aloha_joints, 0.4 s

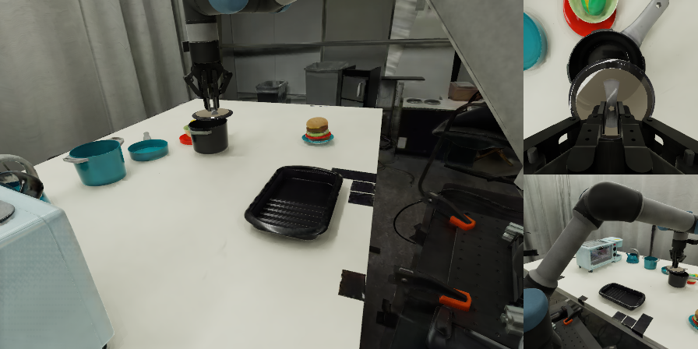R joints -195 -50 62 -102 -90 17, 765 -65 148, -1 0 -100, -53 -85 0, 12. Camera 182 490 336, 54 -71 -46, -81 -59 -4
[-3.402, -0.868, 1.077, -1.773, -1.570, 0.298, 0.14]

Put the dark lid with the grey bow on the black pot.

[-3.406, -0.753, 0.915, -1.727, -1.570, 0.294, 0.00]
